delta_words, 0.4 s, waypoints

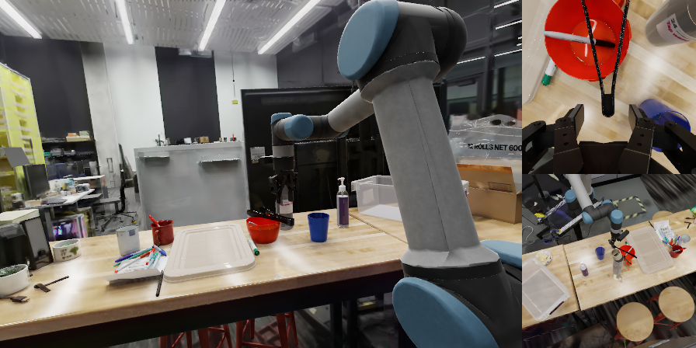R 77 210 900, 0 100 0, 76 0 65, 51. Camera 382, -1 13 99, 100 6 0

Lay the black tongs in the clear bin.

R right 6 down 73 near 6 ccw 1 close 1
